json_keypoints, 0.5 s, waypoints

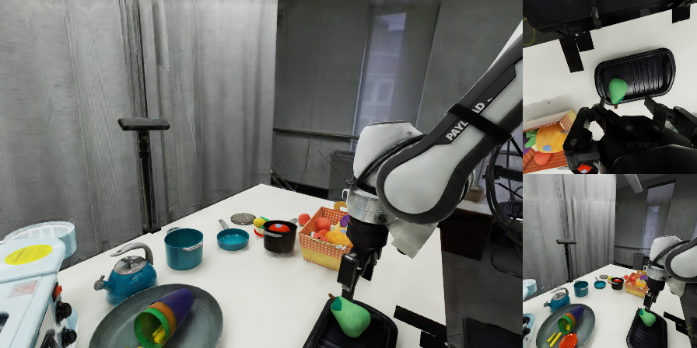R 407 -75 117, -1 1 -100, 17 99 1, 88. Camera 329 422 488, 54 -80 -27, -82 -57 5
{"arm": {"points": [408.6, -76.2, 236.9, 398.2, -127.9, 116.4, 416.7, -21.9, 117.4]}}

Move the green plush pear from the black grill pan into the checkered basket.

{"arm": {"points": [404.9, -79.6, 152.7, 389.7, -131.6, 32.9, 420.0, -28.4, 32.5]}}
